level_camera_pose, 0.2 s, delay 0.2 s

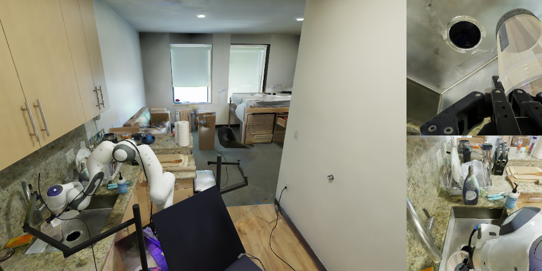R -919 928 949, -36 89 28, -62 -1 -78, 8. Camera 1156, 0 34 94, 100 0 0
R270732487464589528438499422008

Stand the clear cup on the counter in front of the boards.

R300707504468589532430501428000
